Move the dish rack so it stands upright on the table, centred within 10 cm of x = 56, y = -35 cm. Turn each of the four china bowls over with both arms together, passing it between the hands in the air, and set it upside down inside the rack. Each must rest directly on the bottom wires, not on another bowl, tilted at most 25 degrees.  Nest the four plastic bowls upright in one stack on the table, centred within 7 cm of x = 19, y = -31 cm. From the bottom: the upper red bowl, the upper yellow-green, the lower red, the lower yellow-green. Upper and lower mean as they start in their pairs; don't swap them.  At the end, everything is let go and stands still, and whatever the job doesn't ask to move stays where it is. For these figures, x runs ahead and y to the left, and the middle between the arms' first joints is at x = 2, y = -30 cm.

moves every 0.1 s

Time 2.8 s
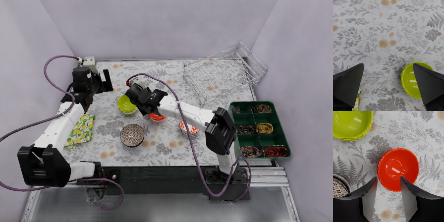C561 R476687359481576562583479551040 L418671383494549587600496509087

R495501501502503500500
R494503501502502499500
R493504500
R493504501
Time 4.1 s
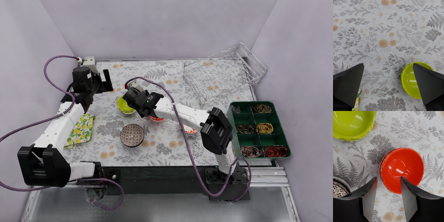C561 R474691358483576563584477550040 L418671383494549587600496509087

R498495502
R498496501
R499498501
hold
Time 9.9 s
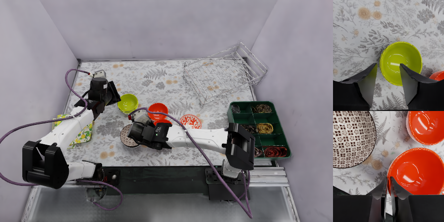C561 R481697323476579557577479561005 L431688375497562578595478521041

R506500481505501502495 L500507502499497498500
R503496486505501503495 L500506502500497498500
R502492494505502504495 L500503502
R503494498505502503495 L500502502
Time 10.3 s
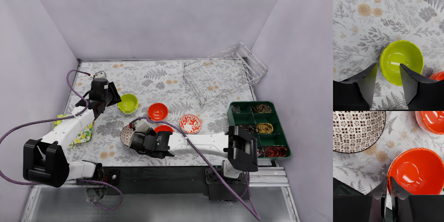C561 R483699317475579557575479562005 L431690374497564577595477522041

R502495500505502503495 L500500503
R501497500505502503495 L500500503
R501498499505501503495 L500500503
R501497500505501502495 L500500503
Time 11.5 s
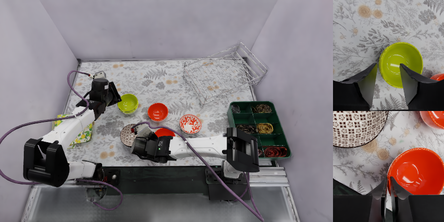C561 R483703316475577559576478561005 L431690375496562578594476524041

R500491502503501502495
R500494501
R500498501
hold
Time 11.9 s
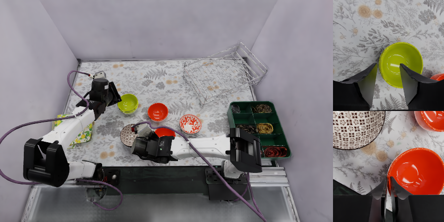C561 R483701316474575561577478560005 L431690375496562578594476524041

hold
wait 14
R499506501499502501495 L498508500
R499510502498503502495 L497516499
R499513502497505503495 L497523499499501499500
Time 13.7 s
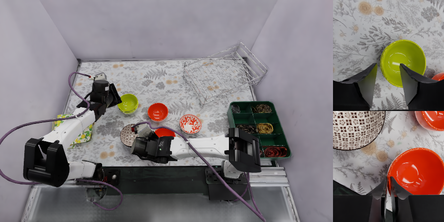C561 R483702316474575561577478559005 L431693374496564577594477524041

R499513502497505504495 L497522502
R500514502497504504495 L499517506
R502514502497504503495 L499512508503501498500
R502512502497503502495 L498507508503501498500
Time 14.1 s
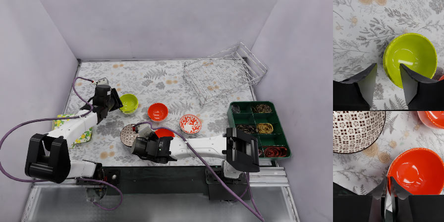C561 R482704316474575561580482557005 L431701372497566575594477524041

R502512501497503501495 L498504508503501498500
R502512501498502501495 L499504507503501499500
R503513501 L499505506503501499500
R504514501 L499507505
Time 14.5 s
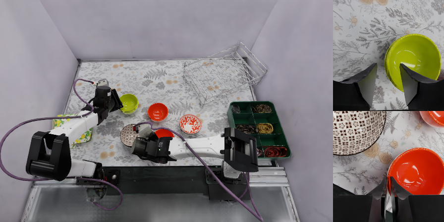C561 R482705316474575561581483556005 L430703373497565576594477524041

R503513501 L499507505
R503512501 L499503506
R503509501 L499500506
R503508501 L499497506
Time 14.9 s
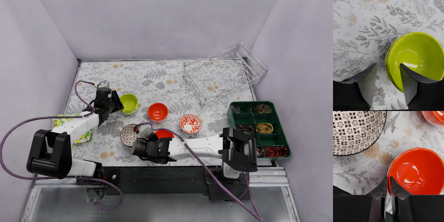C561 R482707316474575561581483556005 L430705373497565576594476524041

R504507501 L499497506
R504507501 L499498505
R504507501 L499498505
R504506501 L499498504
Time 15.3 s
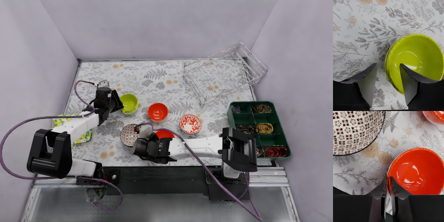C561 R483708317474575560581483556005 L430705374497564577594476523041

R502503500 L499498503
L500498502
hold
hold
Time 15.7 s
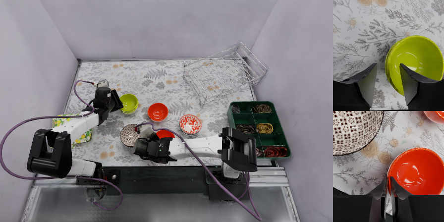C561 R483709317474576560582484556005 L430705374498564577594476523041

hold
hold
R500500500500500500523 L500499500500499500460
R500500500500500500523 L500499500500499500460
R500500500500500500521 L500499500500500500474
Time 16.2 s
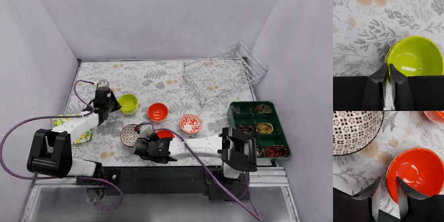C561 R483709317474576560582484556026 L430705374498564577594475523005

hold
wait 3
R501489500 L500491500
R501478500 L500482500
R504466517498501503500 L501469500
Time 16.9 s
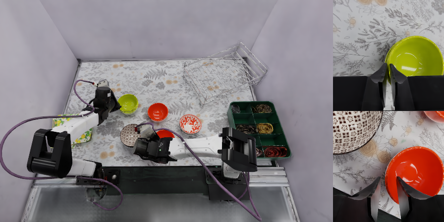C561 R483708317475576560581483555027 L430704374498565576594476523005

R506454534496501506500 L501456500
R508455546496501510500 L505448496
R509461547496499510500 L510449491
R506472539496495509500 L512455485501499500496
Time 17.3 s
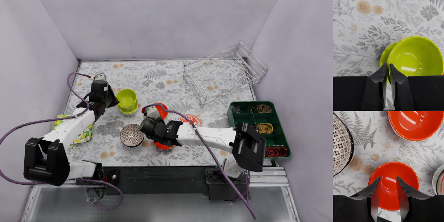C561 R488700331475577558587491549027 L431692374499564577595476522005

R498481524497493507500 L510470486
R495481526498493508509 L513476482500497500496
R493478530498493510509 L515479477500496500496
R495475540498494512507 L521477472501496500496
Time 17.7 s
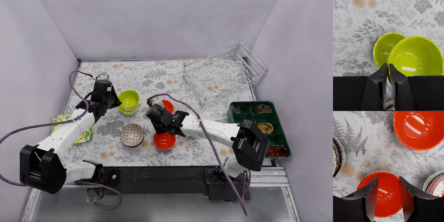C561 R492699340472580553587498549035 L437687368499566575595477521005

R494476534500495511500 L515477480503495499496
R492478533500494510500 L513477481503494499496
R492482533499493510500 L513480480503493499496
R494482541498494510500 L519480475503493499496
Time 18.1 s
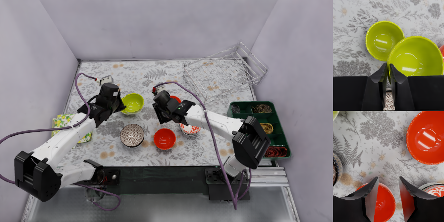C561 R494696351466579551588506548035 L444684361499566575595478521005

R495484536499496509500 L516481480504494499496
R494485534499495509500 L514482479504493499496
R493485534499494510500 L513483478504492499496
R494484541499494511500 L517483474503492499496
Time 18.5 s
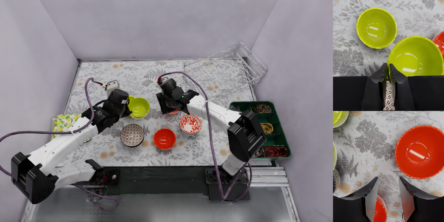C561 R496695362462579549588514546035 L451682353499566575596479520005

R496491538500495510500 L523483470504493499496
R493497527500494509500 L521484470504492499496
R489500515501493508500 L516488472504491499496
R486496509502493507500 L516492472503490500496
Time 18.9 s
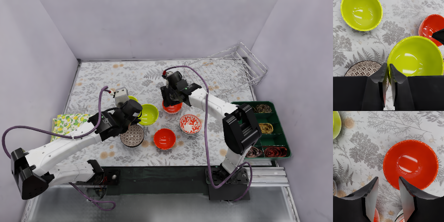C561 R498697370459578546587520544035 L462680343501565576595477519005

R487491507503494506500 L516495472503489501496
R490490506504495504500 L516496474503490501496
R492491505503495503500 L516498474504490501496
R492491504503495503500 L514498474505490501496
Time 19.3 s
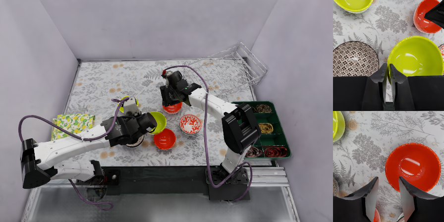C561 R497697370456577546586522545035 L471681333499566575595478521005

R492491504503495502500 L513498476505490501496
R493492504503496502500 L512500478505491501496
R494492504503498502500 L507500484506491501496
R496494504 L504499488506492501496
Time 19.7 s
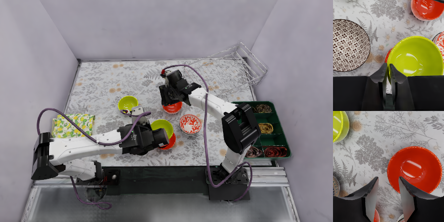C561 R495696371454576546585523548035 L478684324496567574594478524005

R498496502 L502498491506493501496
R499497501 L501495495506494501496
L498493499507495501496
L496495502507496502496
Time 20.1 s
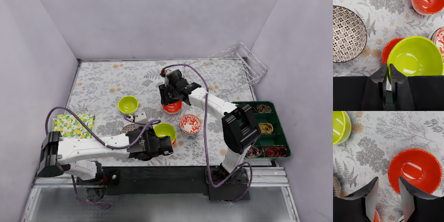C561 R495695371453575546584523549035 L481686320495567574593477527005

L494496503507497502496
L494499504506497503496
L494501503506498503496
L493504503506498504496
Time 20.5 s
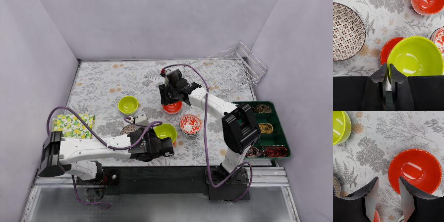C561 R495695371453575546584523549035 L482687320495567574593475529005

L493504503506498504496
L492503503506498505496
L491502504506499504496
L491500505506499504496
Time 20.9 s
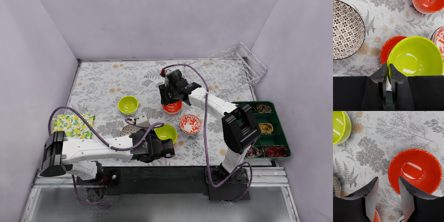C561 R495695371453575546584523549035 L482688319494567574593476529005

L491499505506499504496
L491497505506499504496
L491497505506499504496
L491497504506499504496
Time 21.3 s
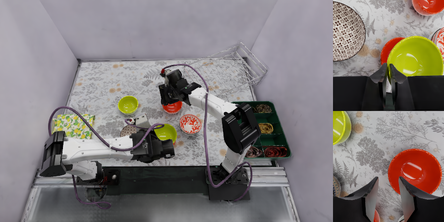C561 R495695371453575546584523549035 L482688320493565576593476529005

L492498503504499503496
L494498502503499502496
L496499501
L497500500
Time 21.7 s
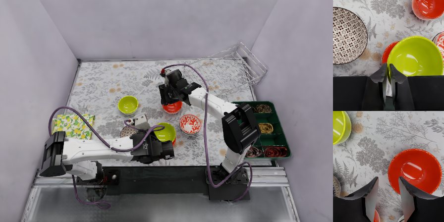C561 R495695371453575546584523549035 L481688321492562578593476529005

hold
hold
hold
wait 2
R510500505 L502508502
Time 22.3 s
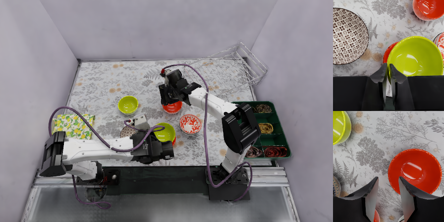C561 R495695371453575546584523549035 L480688321491562578593477529005

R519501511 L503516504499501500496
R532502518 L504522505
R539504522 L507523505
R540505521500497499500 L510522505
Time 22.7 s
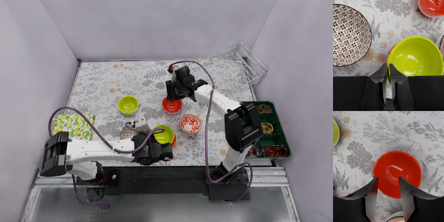C561 R504695378455575549586523545035 L479693321491562578594479528005

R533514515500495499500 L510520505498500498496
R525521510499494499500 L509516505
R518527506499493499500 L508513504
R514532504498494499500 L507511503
